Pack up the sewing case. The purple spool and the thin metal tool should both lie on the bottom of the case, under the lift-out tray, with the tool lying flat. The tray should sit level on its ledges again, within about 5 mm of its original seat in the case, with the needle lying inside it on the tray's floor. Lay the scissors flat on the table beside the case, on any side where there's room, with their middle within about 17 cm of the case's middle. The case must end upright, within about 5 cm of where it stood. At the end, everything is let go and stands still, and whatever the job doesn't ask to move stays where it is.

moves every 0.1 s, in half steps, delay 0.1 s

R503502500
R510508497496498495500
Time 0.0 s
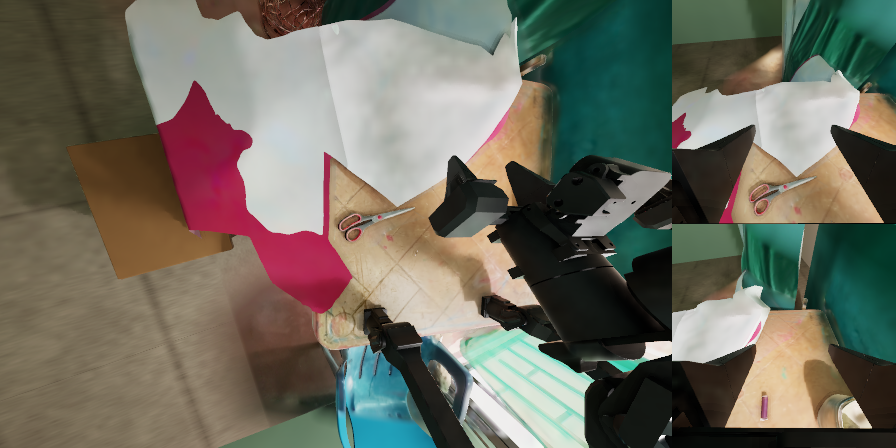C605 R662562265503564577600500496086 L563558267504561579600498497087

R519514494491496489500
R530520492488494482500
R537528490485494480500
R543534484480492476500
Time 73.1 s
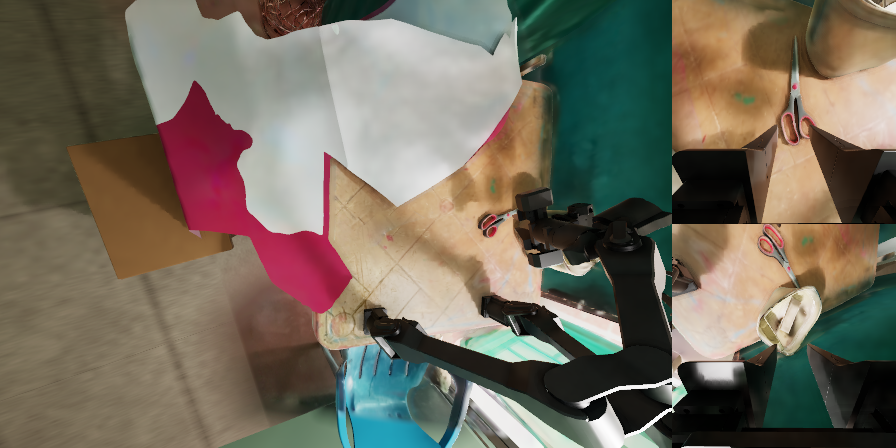C605 R701571212510594533531466588035 L655611242538592513534500406035

hold
hold
hold
hold
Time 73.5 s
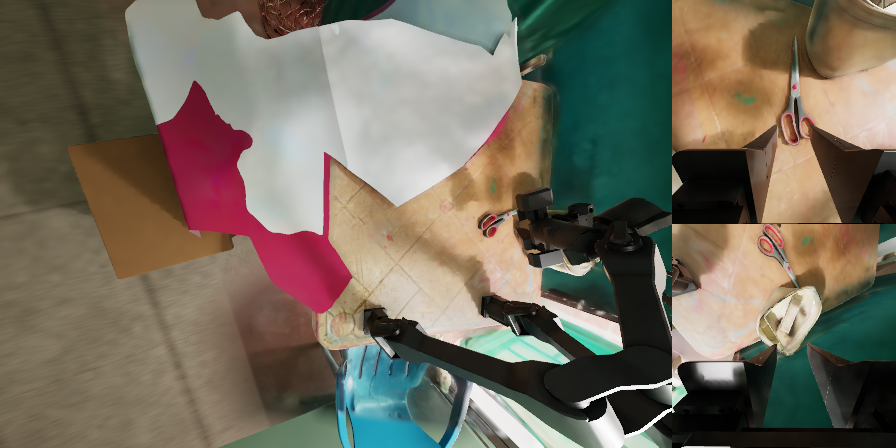C605 R701571212510594533531466588035 L655611242538592513534500406035

hold
hold
hold
hold
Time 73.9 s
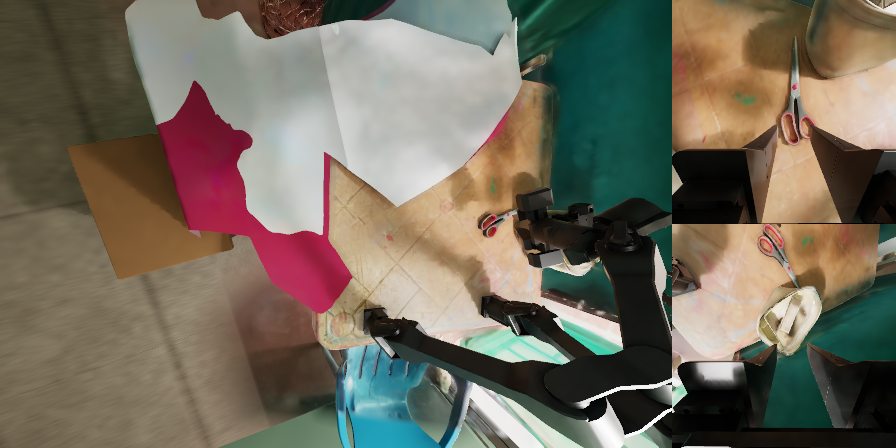C605 R701571212510594533531466588035 L655611242538592513534500406035

hold
hold
hold
hold
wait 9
done
